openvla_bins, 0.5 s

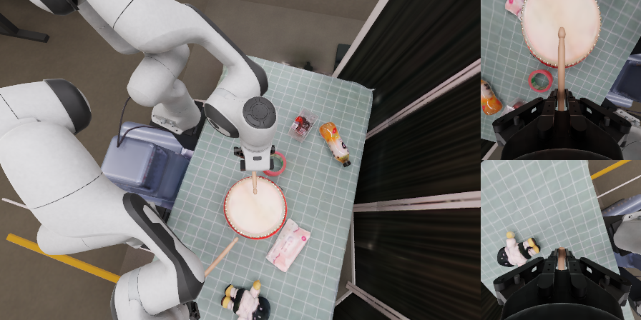R -161 411 699, 3 23 97, -73 -66 18, 14. L 44 -12 782, 2 26 97, -100 4 0, 14. Camera 969, -1 -26 -97

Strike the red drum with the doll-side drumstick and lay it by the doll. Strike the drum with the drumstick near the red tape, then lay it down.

119 172 216 133 131 126 1 128 128 128 128 128 128 1
